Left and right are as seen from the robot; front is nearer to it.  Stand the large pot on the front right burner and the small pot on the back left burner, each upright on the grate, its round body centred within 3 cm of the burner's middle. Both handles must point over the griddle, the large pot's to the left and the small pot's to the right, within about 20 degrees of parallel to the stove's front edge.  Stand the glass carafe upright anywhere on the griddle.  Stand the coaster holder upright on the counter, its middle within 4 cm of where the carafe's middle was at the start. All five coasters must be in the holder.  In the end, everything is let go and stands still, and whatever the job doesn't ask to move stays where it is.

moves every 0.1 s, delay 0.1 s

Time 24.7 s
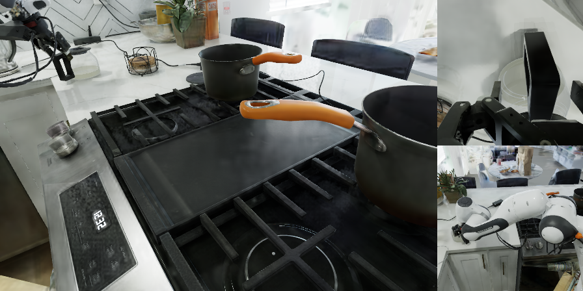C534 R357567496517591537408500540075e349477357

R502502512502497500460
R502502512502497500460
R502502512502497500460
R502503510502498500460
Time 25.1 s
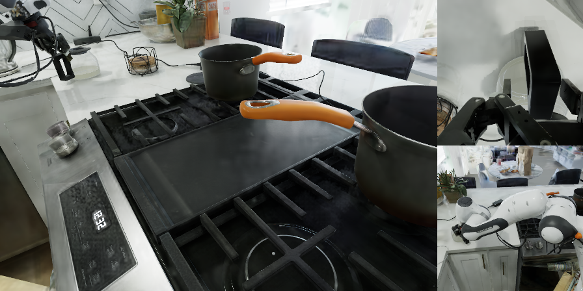C534 R358567497517591538408501539050e349478357

R500503507501499500460
R499501504500499500463
R498500502500500500471
R498500499500500501473
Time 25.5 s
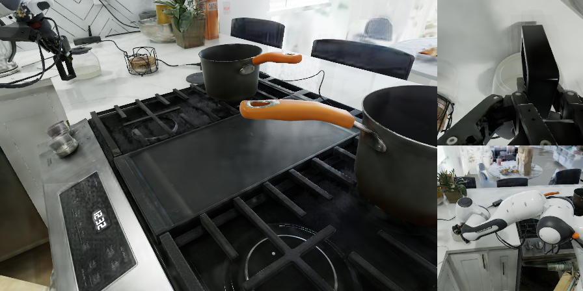C534 R358567500517590539408500538027e350479359

R498500498500500501473
R499500498500500501473
R498500498
R498500498
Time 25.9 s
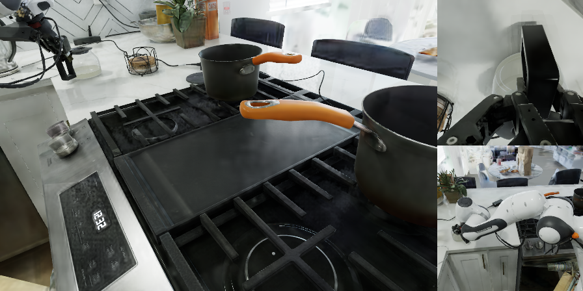C534 R358567500516590539408500538027e350479359

R498500498
R499500498
R499494498
R500489498
R500474498
R500460498
R501461497
R501469496
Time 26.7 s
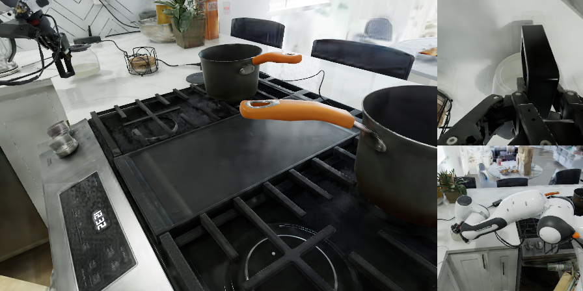C534 R358564500516590540407500538027e350479359

R501480495
R501489496
R501492497
R502492497
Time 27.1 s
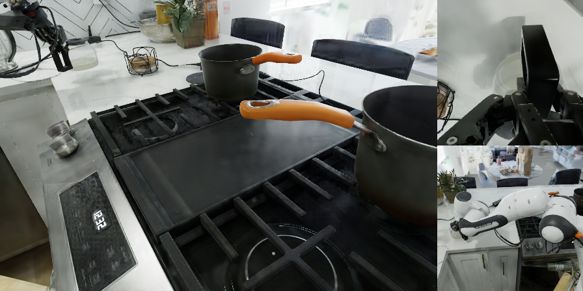C534 R357559500516590540407499538027e350477357

R501491497
R501492498
R501494499
R500497499
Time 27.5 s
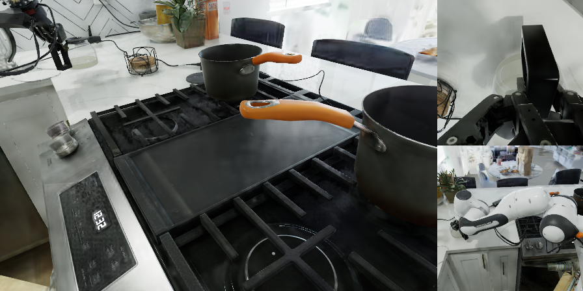C534 R358558500516591539407500538027e350477356

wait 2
R500502500
R500502500
R500502500
R500502501
R500502500
R500502501
R500502500
R505499495
R510497489
R520491479500501500490
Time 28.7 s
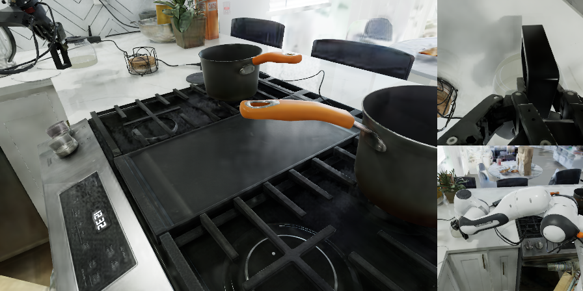C534 R358557499516591539407500538027e350476356

R528486470500502500490
R532481464501503500490
R533479460501504500490
R532480458501505500490
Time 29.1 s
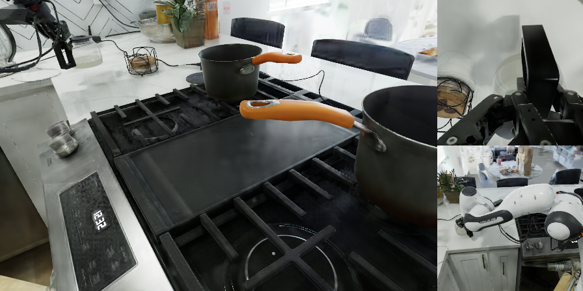C534 R366555493517591537408500540027e352473352

R529482458501505500490
R529484457502506500490
R529485457502507500490
R529486458502507500490
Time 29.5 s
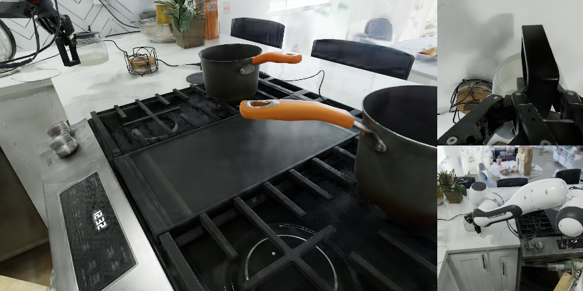C534 R376550483519591536411501545027e353467343

R530486458502508500490
R530486458503508500490
R529487459503509500490
R529488459503509500490
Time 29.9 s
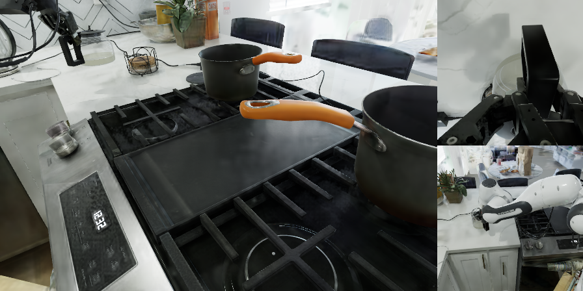C534 R385548472521592534414501551027e354463334

R530489459503509500490
R530489460503509499490
R530490459503509499490
R531490459503509498490
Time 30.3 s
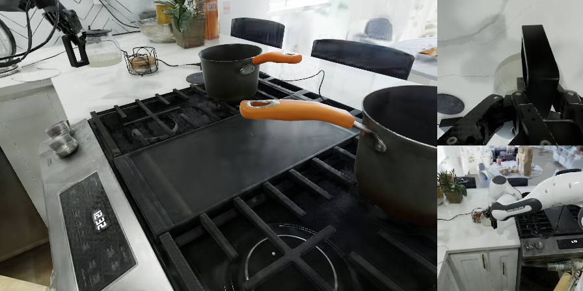C534 R395546461523592532418501557027e355460326

R530491460503509498490
R531492459503509498490
R531492459504509498490
R531493460504509497490
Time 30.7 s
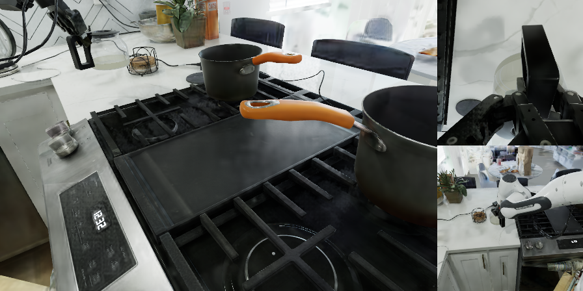C534 R404545450525592530423500563027e355458318

R531493460504509497490
R530494459503509497490
R529495461503509498490
R530495461503509498490
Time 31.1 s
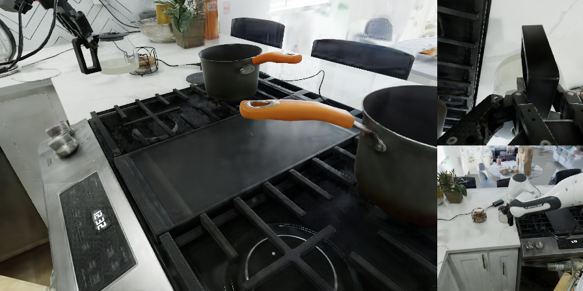C534 R413545438527592528428501569027e355457311

R530496461503509497490
R530496461503509497490
R530496461503509497490
R531496462504509497490
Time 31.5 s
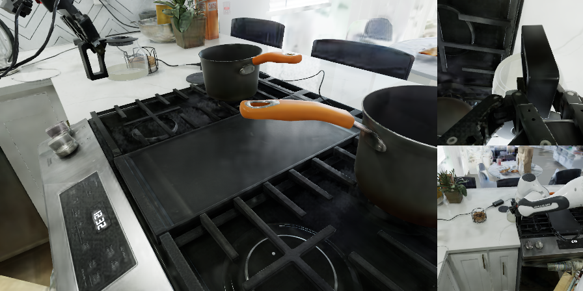C534 R422545426529592525434501575027e354457305

R531496463504509497490
R532497464504509497490
R533497464503509497490
R533497465503508497490
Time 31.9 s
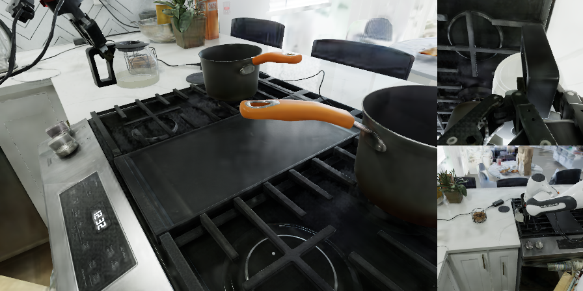C534 R432546415531592523440500580027e354457300

R534496466503508496490
R536496467503508496490
R536496468502508496490
R537496469502508497490
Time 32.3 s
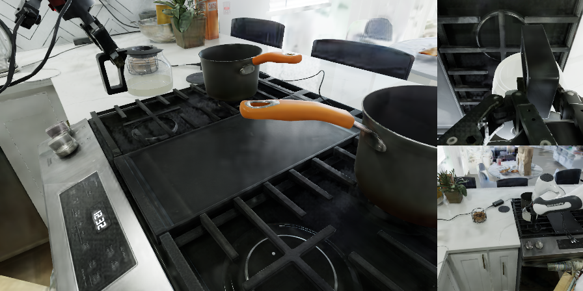C534 R442547404533592521447500585027e353457297

R539496470502507497490
R539495472502507496490
R541496473502506496490
R543497474501506496490
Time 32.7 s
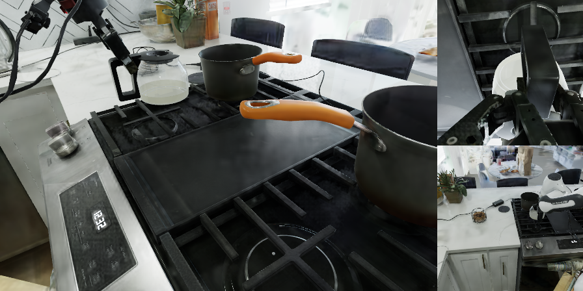C534 R452548395535592518455499589027e354457296

R544498475501506496490
R548498477500507496490
R551496479500507496490
R552495482500507496490
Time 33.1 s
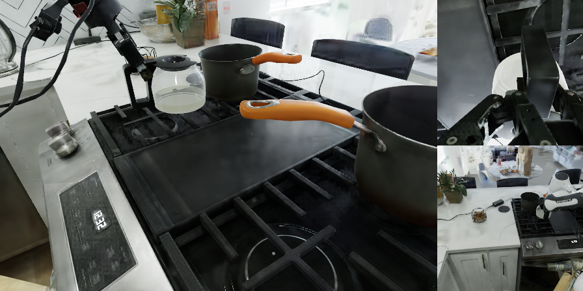C534 R462549385536592516461499592027e355457296

R553495483500506496490
R554496485501505497490
R554497486501504497490
R555498486500503497490
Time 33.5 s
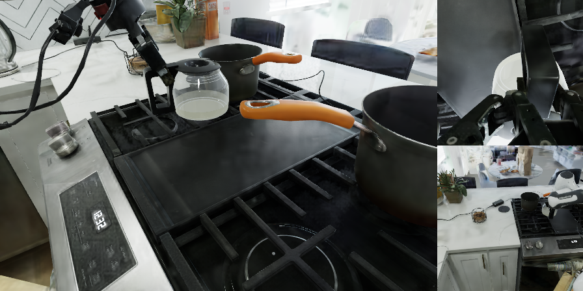C534 R474549378538592514467499595027e359457300

R556498486500503497490
R556499487500502497490
R555502488500501497490
R551505489499500496490
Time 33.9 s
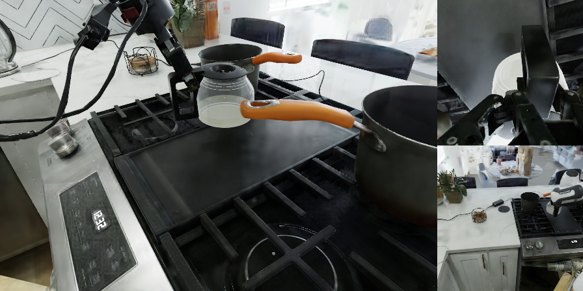C534 R487551372537592514470498595027e364458307

R541504494499500496490
R534508497499500496490
R528509499499500497490
R524508499499500497490
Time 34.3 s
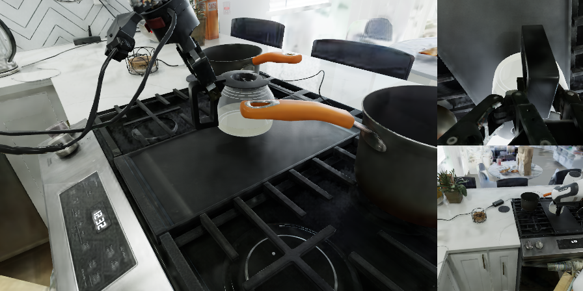C534 R495554369538592513470499595027e368460313

R520507500499500496490
R517506500500500496490
R515504501500500496490
R513502501500500497490
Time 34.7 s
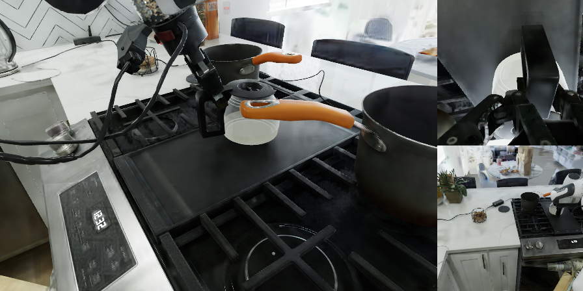C534 R498559369538592512470499595027e371461317

R512501501500500497490
R511502501501500497490
R511501501501500497490
R510502500500500497490
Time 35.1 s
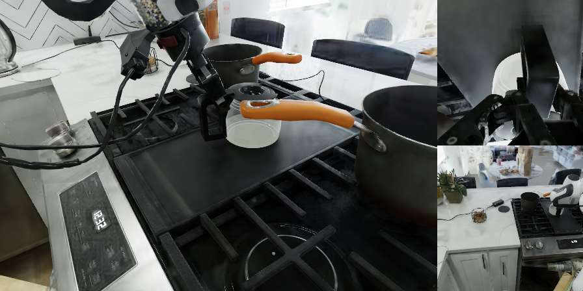C534 R499560369538592513470499595027e372461319

R509503500
R508503500500500497540
R507503500500500498540
R506502500500500498540
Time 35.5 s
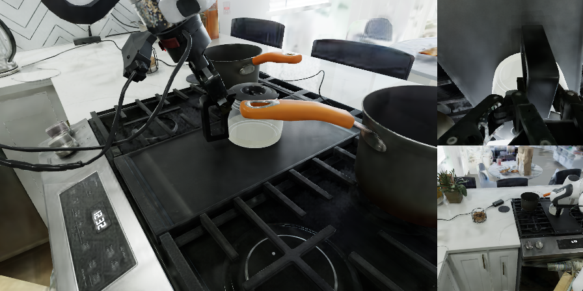C534 R499561369539591513470499595031e372462319

R506502500499500498534
R506501500499500498526
R506501500499500498518
R505502499499500498510
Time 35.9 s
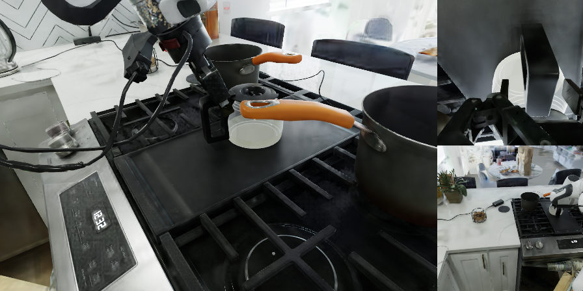C534 R500561369539591513470499595063e372462319

R504501499
R503501499
hold
hold
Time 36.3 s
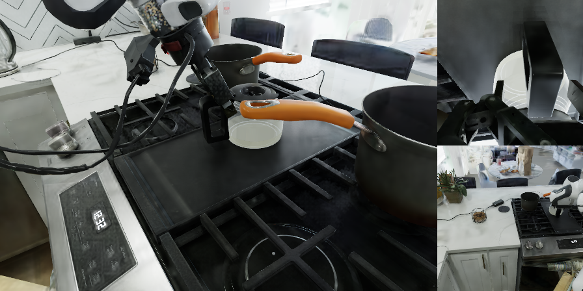C534 R501562369540591513470500595069e373462320

hold
hold
hold
hold
hold
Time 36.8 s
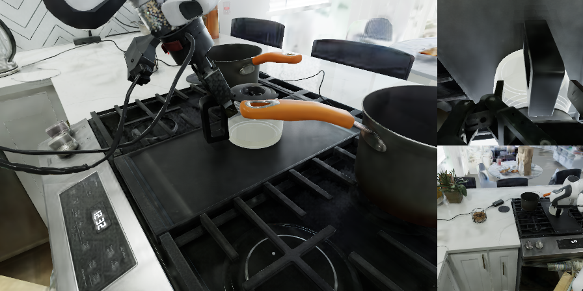C534 R501561369541590513470500595069e373462320

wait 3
R496492499
R493485498
R487473496
R481464495
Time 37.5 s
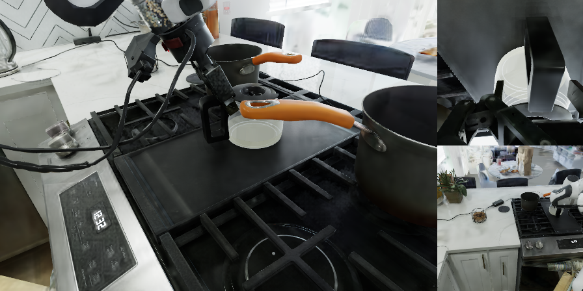C534 R502560369542590512469502595069e372462319

R484458491502500502481
R490456489502500502481
R502461486501499501484
R514468483500498500493
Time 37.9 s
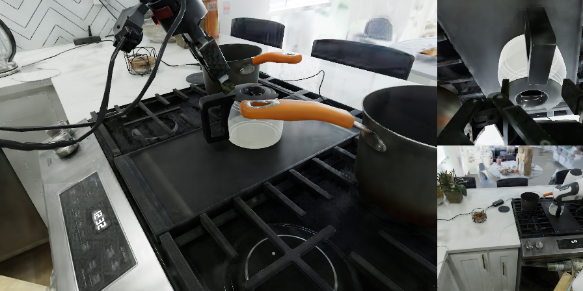C534 R500548367543590512469502595054e369460313

R523476481498497500500
R529480481498496500500
R533484484498496500500
R537486486498496500500
